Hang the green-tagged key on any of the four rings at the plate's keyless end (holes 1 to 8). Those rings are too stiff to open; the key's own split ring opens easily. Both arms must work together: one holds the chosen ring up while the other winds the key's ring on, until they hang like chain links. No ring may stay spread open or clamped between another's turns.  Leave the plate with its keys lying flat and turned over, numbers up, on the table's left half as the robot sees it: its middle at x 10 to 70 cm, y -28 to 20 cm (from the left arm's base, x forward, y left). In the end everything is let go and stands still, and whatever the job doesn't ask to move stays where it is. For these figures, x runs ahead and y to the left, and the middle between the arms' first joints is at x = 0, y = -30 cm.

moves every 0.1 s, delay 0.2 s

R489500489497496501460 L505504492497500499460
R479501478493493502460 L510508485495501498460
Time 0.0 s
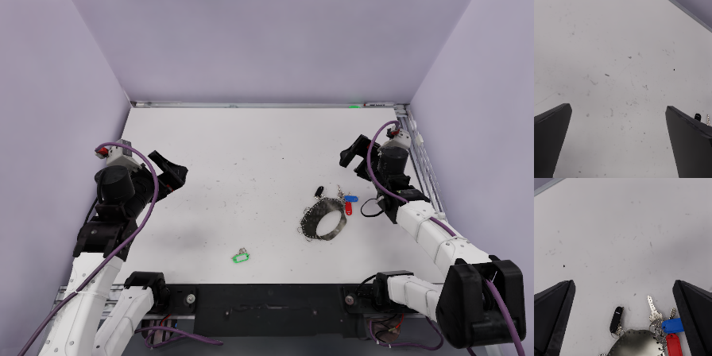C559 R568672370500542591590540482092 L436655347512540591584446512093

R470500469491490502460 L515511478492501497460
R465498464489488503460 L516513475491501496460
R465499463488487503462 L515516474490500496462
R467500465487488503477 L513517475489499496476
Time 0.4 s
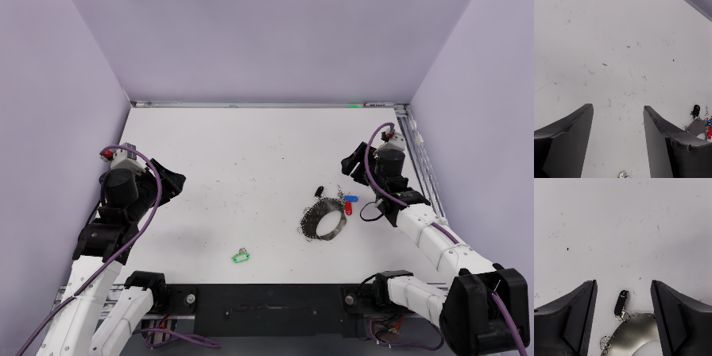C559 R562673365493547588591540486043 L440657343515543589583446512044

R466498466488488503500 L513519473488498496500
R465496467488487504500 L513520473488498495500
R468495469489488504500 L511519474489498496500
R468496470488488504500 L511520474488497496500
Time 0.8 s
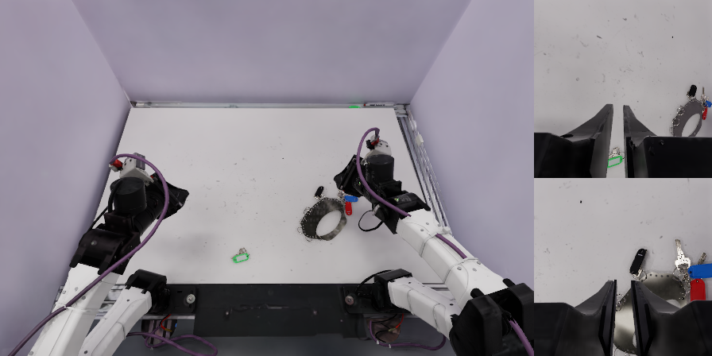C559 R551675354480558579591540493013 L445661335520551584581444515013

R466496469488488504500 L511521474487497496500
R468496473489489504500 L510520476488497496500
R467498473488488505500 L509521475488497496500
R467501473487487504500 L509522474488496496500
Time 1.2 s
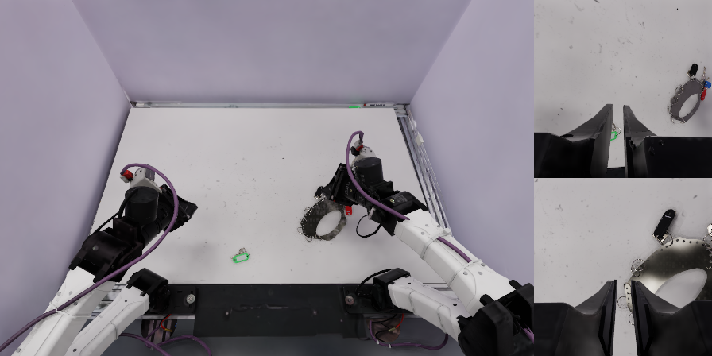C559 R541677344468566568590543500013 L451666328524559577580442519013

R471501477488489504500 L508519478489497496500
R468501476488487504500 L509521476488497496500
R466502476487487505500 L509523476487496495500
R471500481490489504500 L508520479490496497500
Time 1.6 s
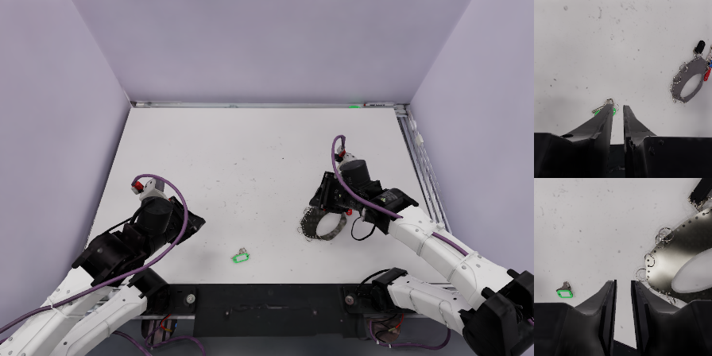C559 R532679336459573554589546506013 L456671320528566570578442524013

R467501479488487505500 L510522477488497496500
R465502479487486505500 L510523477488496496500
R471499485490489505500 L507519483490496497500
R467502483488486505500 L508523480488497497500
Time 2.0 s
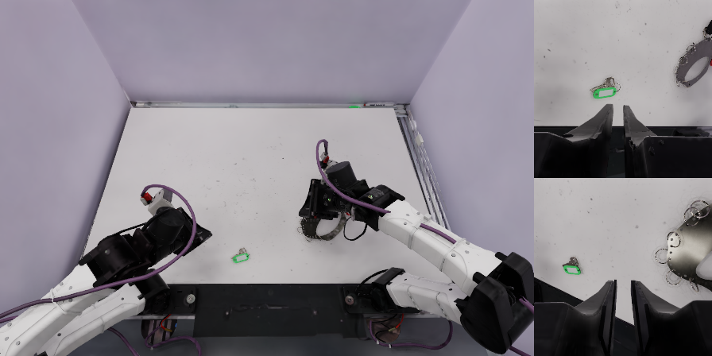C559 R524682330451578539587549511013 L460677313532572562575441530013

R466504482487485506500 L510524479487496496500
R459506481485482507500 L513530474485498495500
R456510479483480507500 L517533471483500495500
R457511482484480508500 L517531474483499494500
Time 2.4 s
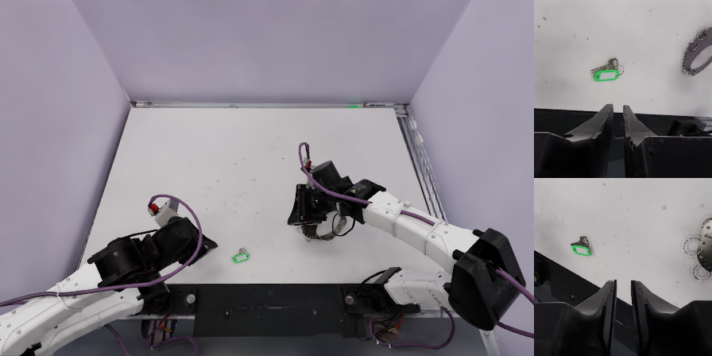C559 R515687325445581521584553515013 L463683306535577554573442536013

R460510487487481509500 L518526478484499493500
R467506491491484509500 L517519482487499493500
R473505494493487509500 L515513486490499493500
R477503497495489509500 L513510489492500494500
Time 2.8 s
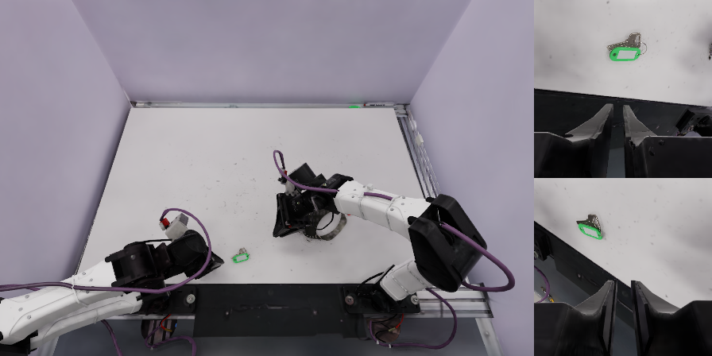C559 R505694319442581496580558517013 L467693299537583541572446544013

R479503499497490508500 L510509490493500495500
R482503499498491507500 L508509491494501496500
R484501500499492506500 L507507492495501497500
R485499501499493506500 L507506493495501497500
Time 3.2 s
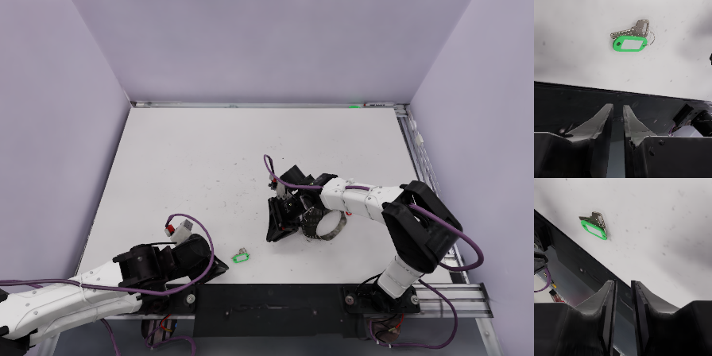C559 R500699317440578485576562518013 L469697296541584536569446549013

R486498501499493506500 L506506493495501498500
R486499501499494506500 L505506493496501498500
R487500500499494506500 L504507493496501499500
R488498500500494505500 L504506494497502499500
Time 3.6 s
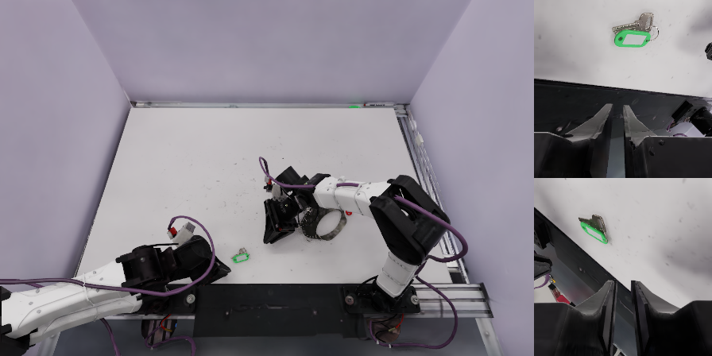C559 R498701317439577480575564519013 L471698294543584533567446551013

R489496501500495505500 L503504496497501499500
R490493502501496505500 L502503496
R492492502501497504500 L501502497
R493493502501497504500 L501502497
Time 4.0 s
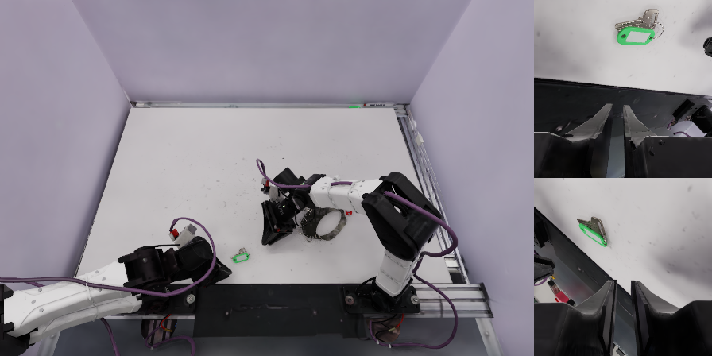C559 R497703316439576477573565520013 L472699294544584531567446551013

R493493501501497504500 L501502498
R494494501501497503500 L500502498
R496497500 L500502498
R498499499
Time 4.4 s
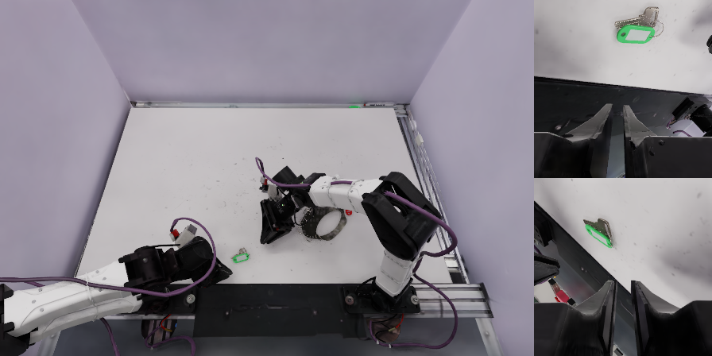C559 R496702317437575477571567522013 L472699293544584530567446552013

hold
R502500499
R502501499
R502501499
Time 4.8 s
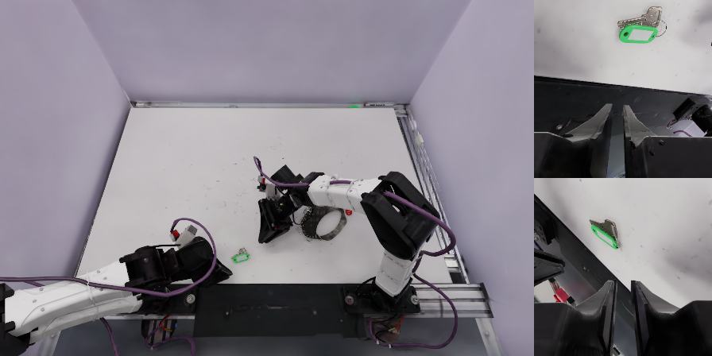C559 R495701317437574476570568524013 L472700293544585529567447552013

R502501499
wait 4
R495506497
R488511494
R483514492
R481516494
R483513498501503501500
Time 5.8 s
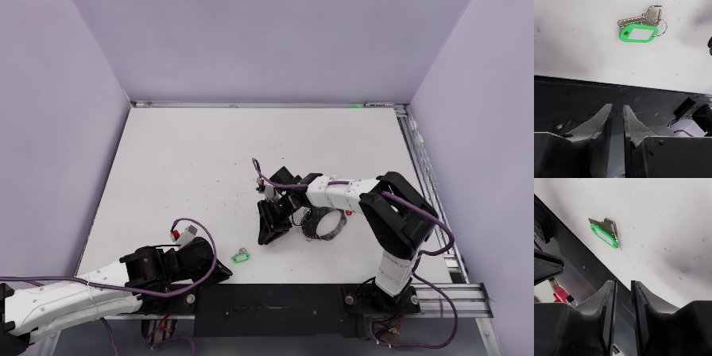C559 R494702315437574475570567524013 L472700293544585529567447552013

R488509503502504501500
R490508504502504501500
R491509503502504500500
R492511501502503499500
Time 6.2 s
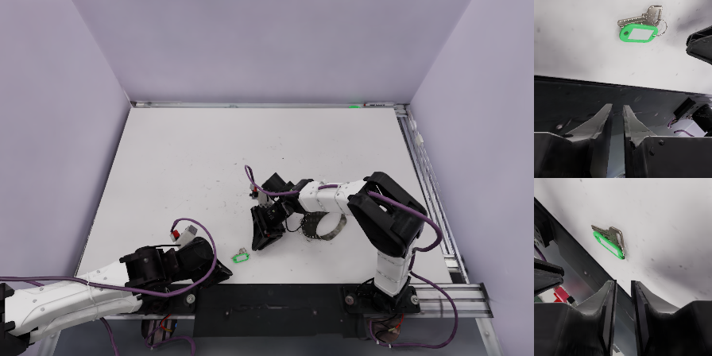C559 R489705313437573473569568524013 L472700293544585529567447552013

R492512500502503499500
R494510501502503499500
R494509502502503499500
R494509502502503499500
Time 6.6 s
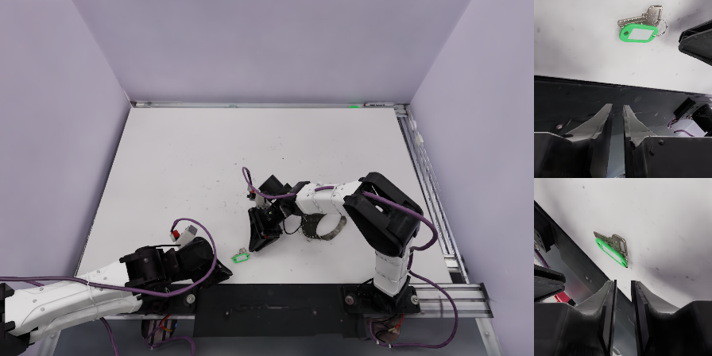C559 R487707312437573474569568523013 L472700293544585529567447552013

R496509502502503499500
R497507503502503499500
R498506504502503500500
R499505504502503500500
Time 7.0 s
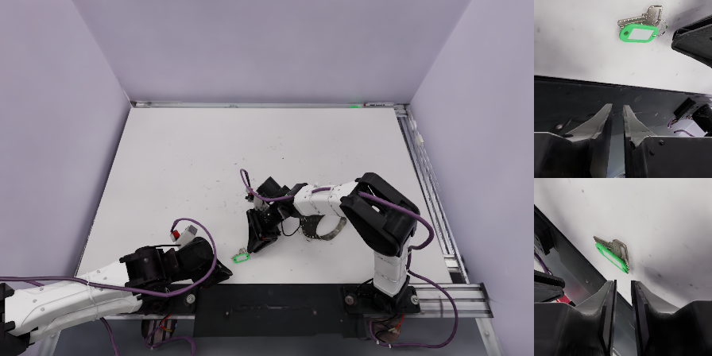C559 R486708312437573474569568523013 L472700293544585529567447552013

R499505504502502499500
R500506503
R500506502
R500504501
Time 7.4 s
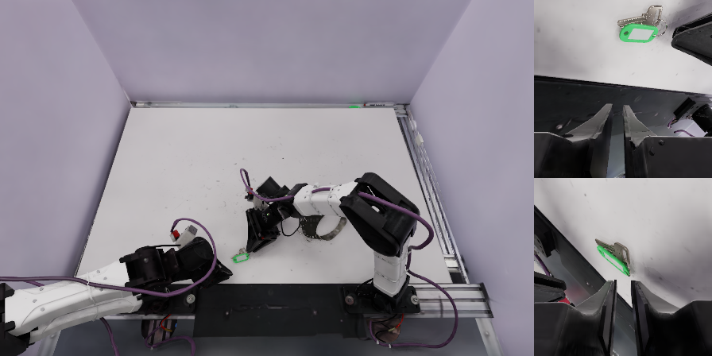C559 R485708312436573475569568523013 L472700293544585529567447552013

R500503500
hold
hold
hold
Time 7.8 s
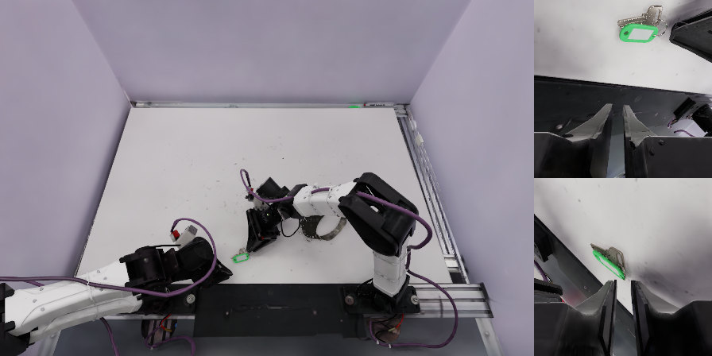C559 R485709313437574477570567523013 L472700293544585529567447552013

hold
R500501499
R499503499
R498504498
R497504498
R496503498
R495502499
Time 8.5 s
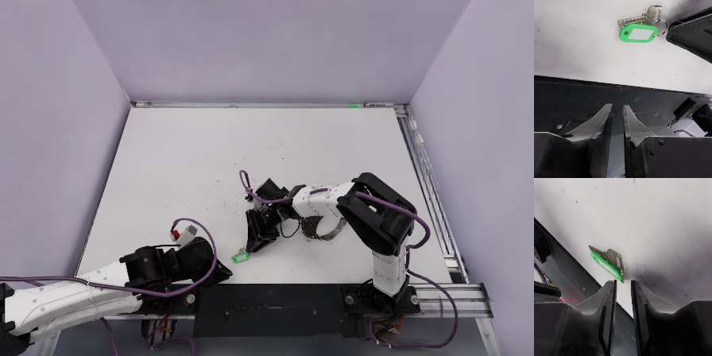C559 R485710312437574477571567523013 L472700293544585529567447552013

R495501500
R494500500
R493499500
R492499501
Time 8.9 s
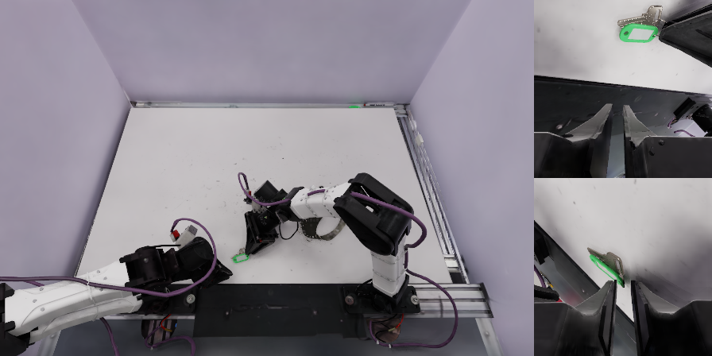C559 R484711311438574476571567523013 L472700293544585529567447552013

R494499501
R495499503
R496499503
R497499503
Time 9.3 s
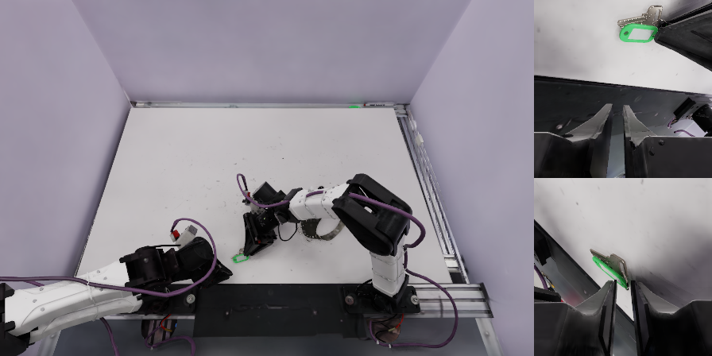C559 R483711311437574476571567522013 L472700293544585529567447552013

R497499503
R497499503
R497499503
R497499503
R498499502
R499498502
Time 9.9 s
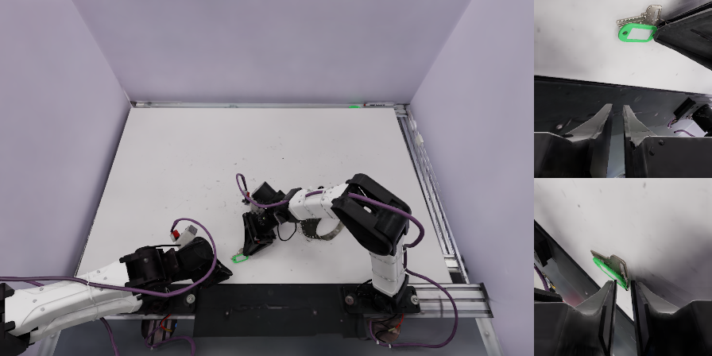C559 R483711311437574476571567522013 L472700293544585529567447552013

hold
hold
hold
hold
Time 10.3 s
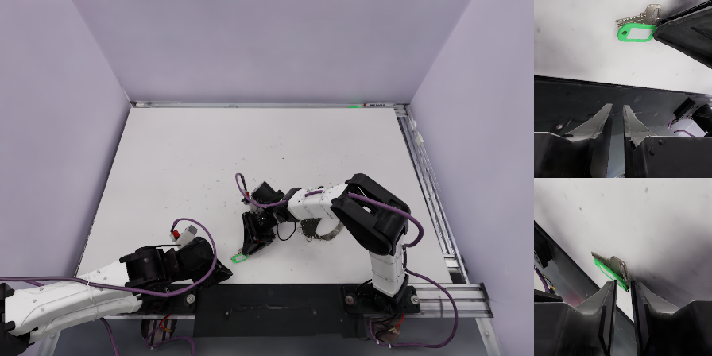C559 R482711311437574477571567523013 L472700293544585529567447552013

hold
R500499500500500501488
R500498499500500501488
R500498499500500501493
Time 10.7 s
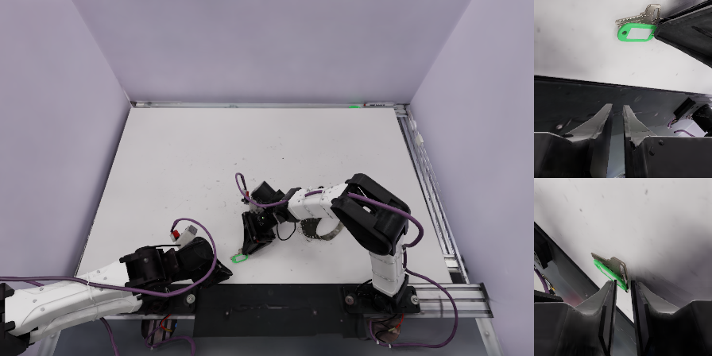C559 R482711312437574477571567523010 L472700293544585529567447552013

hold
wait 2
R500499499500500501514
R500499499500500501509
R500499499500500500507
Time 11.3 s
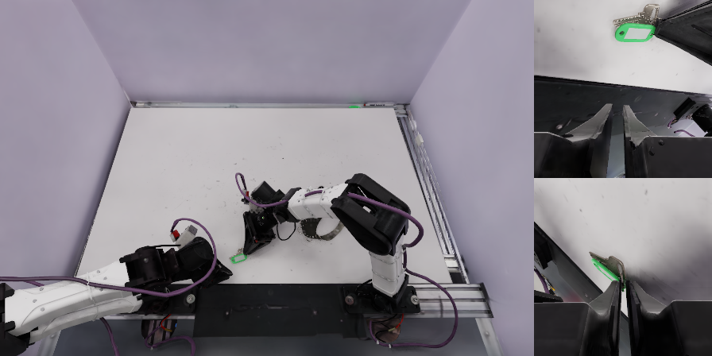C559 R482711312437574477571567523004 L472700293544585529567447552013

hold
hold
hold
hold
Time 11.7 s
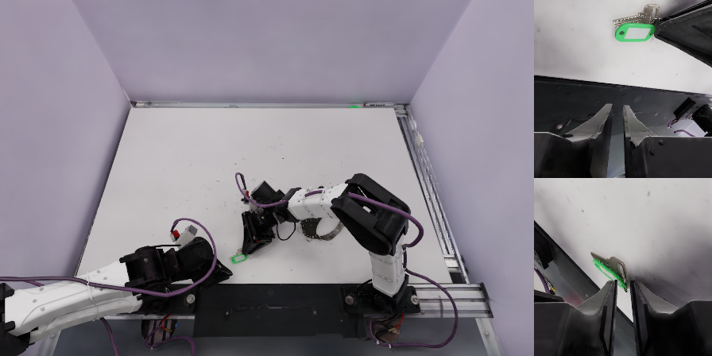C559 R482711312437574477570567523012 L472700293544585529567447552013

R501500500
R501500501
R500500503
R499500504
R499500504
R499500503
R499499503
R499499503
R498499503
R498499502
R499501502
R500503500
R501503500
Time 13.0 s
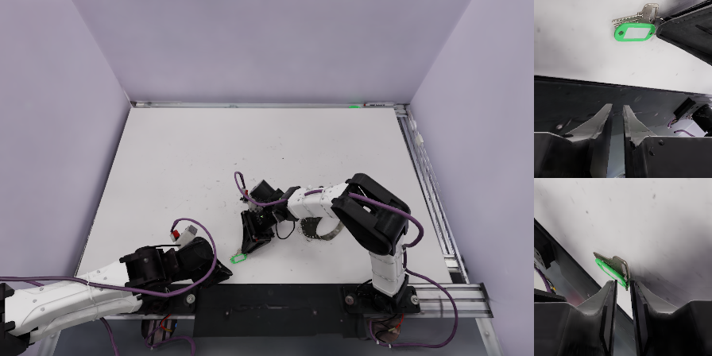C559 R481710312437574477570567523012 L472700293544585529567447552013

R501503500
R500502500
hold
hold
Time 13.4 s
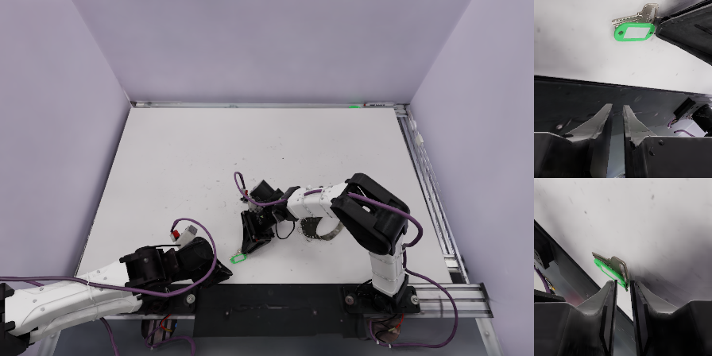C559 R481711312437574477571567523012 L472700293544585529567447552013

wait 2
R500500501
R499500502
R498500503
R498500503
R499500502
hold
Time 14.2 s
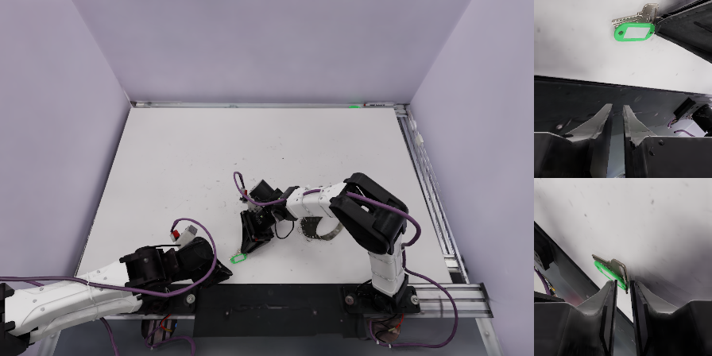C559 R481711313437574477571567523012 L472700293544585529567447552013

R501500501499500500489
R501500501499500500489
R501500501499500500494
hold
